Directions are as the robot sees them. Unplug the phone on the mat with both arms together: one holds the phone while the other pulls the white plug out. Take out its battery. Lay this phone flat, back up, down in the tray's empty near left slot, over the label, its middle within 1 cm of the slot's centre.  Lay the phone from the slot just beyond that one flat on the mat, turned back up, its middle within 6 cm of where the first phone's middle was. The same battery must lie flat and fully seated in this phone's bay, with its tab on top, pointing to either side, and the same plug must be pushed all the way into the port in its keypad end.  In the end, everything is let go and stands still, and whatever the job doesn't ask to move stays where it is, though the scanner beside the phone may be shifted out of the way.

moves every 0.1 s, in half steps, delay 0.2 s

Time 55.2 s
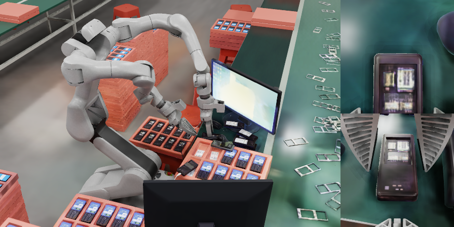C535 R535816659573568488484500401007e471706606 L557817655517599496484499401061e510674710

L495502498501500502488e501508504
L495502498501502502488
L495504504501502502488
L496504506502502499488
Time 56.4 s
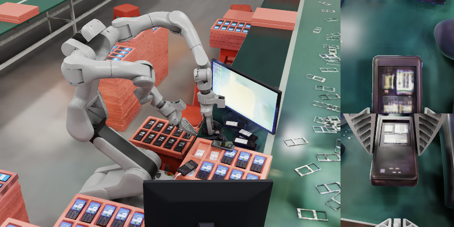C535 R535816659573568488484500401007e471706606 L557808655516599498484500401045e509670713

L497494497
L495496498
L497496497
L497496497
L497498497
hold
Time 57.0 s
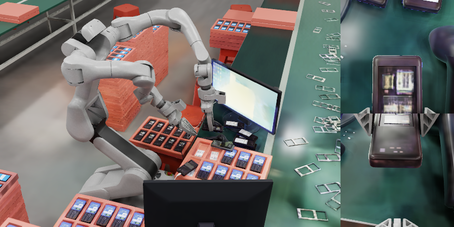C535 R535816659573568488484500401007e471706606 L557803655516599497484500401045e508667714

hold
L498484494500516500500
L498468488500532500500
L506456485499538498500
L506454485499540498500
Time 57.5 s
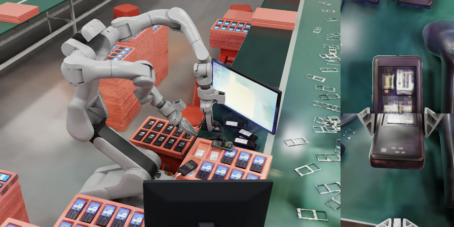C535 R535816659573568488484500401007e471706606 L556801654515599496477500403045e507666715

L503458484499540498500
L501462485501538497500
L497470480502538499500
L498474475500540500500
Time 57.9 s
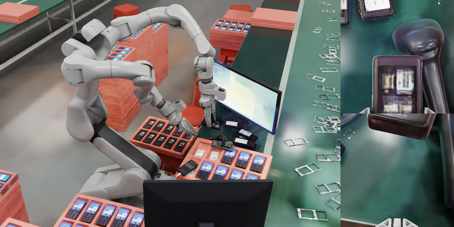C535 R535816659573568488484500401007e471706606 L556793651514599491451499413045e506662714

L495480474500540500500
L491488474502538499500
L487494468502538499500
L486498467500538500500
